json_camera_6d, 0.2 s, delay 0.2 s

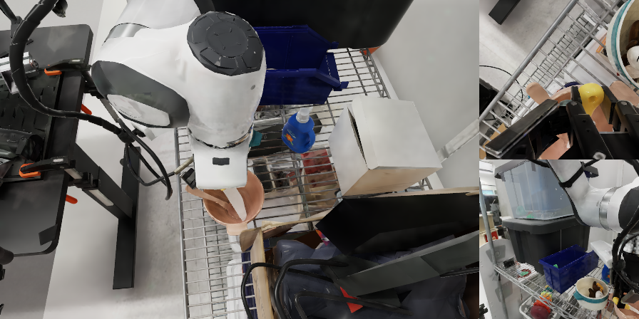R -48 26 590, -11 38 92, 66 -66 35, 26. Camera 611, 0 -45 -89
{"arm": {"position": [-0.048, 0.026, 0.590], "rotation": [-0.741, -0.647, 0.181, 0.663, -0.661, 0.351], "gripper": 0.026}}

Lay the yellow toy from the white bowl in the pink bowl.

{"arm": {"position": [-0.049, 0.025, 0.589], "rotation": [-0.741, -0.647, 0.180, 0.662, -0.659, 0.358], "gripper": 0.060}}
